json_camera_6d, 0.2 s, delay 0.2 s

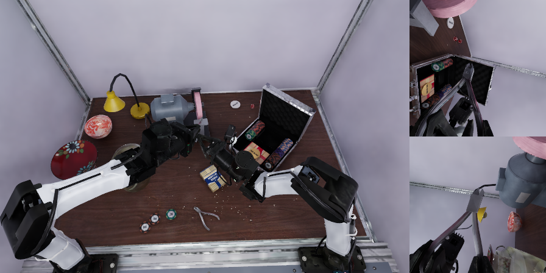R -15 4 809, -71 -65 28, 2 39 92, 6. L -27 -26 768, 61 -45 65, 7 -79 -61, 10. Camera 882, -2 -56 -83
{"right": {"position": [-0.015, 0.004, 0.809], "rotation": [0.706, -0.658, 0.262, 0.018, 0.386, 0.922], "gripper": 0.006}, "left": {"position": [-0.027, -0.026, 0.768], "rotation": [-0.791, -0.418, 0.447, 0.069, -0.787, -0.613], "gripper": 0.010}}

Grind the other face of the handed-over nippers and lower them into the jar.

{"right": {"position": [-0.016, 0.005, 0.809], "rotation": [0.699, -0.669, 0.253, 0.029, 0.380, 0.924], "gripper": 0.036}, "left": {"position": [-0.027, -0.026, 0.768], "rotation": [-0.792, -0.412, 0.450, 0.063, -0.789, -0.612], "gripper": 0.000}}
